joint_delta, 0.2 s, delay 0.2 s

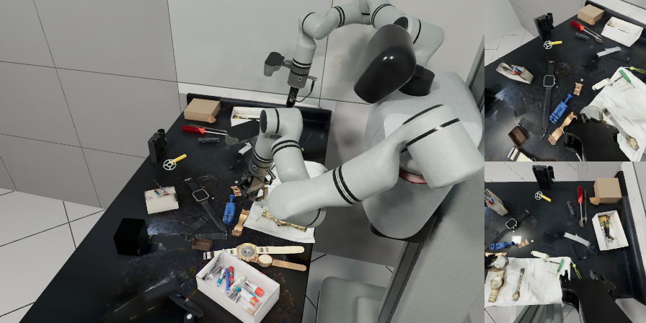R joints 30 50 -115 -111 -99 -80 226, 303 -325 140, 17 0 -98, -1 -100 0, 62. L joints -54 -118 113 88 146 89 -199, 351 -24 66, 25 -25 -94, -70 -71 0, 6. Camera 154 758 804, 21 -76 -61, -97 -26 -1

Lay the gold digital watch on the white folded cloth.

R500500500500500500500501 L453477554503484489452494
